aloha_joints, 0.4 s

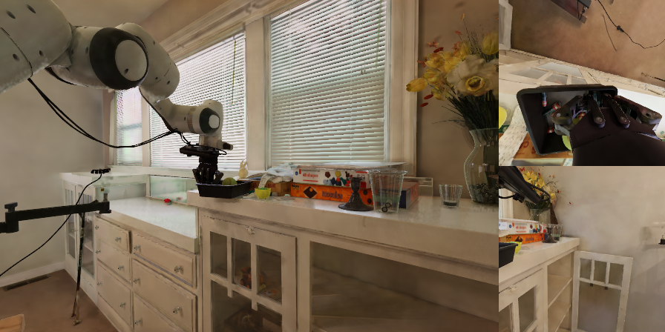R joints 20 44 15 -68 -4 114 7, 648 403 19, -4 13 -99, -43 89 13, 20. Camera 199 -448 152, 62 79 -4, 79 -62 -1
[0.352, 0.771, 0.253, -1.183, -0.078, 1.992, 0.130, 0.22]

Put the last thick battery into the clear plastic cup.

[0.352, 0.776, 0.255, -1.173, -0.073, 1.984, 0.124, 0.22]
